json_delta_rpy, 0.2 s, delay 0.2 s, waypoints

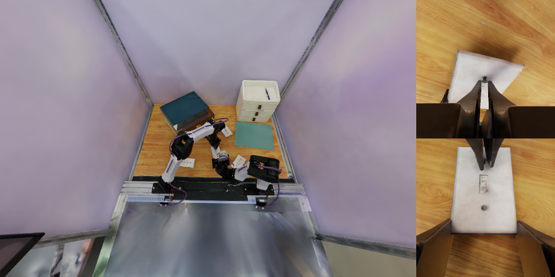R 213 -41 25, 91 26 -33, 28 -96 1, 69. L 293 -18 41, -1 -1 -100, 55 -83 0, 5. Camera -158 25 954, 50 1 -86, 2 -100 0

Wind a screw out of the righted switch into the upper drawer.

{"right": {"position": {"x": -0.3, "y": 0.0, "z": -0.6}, "rotation": {"roll": 0.1, "pitch": -0.1, "yaw": 0.1}, "grip": 0.66}, "left": {"position": {"x": -2.1, "y": 4.0, "z": 0.0}, "rotation": {"roll": 1.1, "pitch": 0.3, "yaw": 21.4}, "grip": 0.00}}
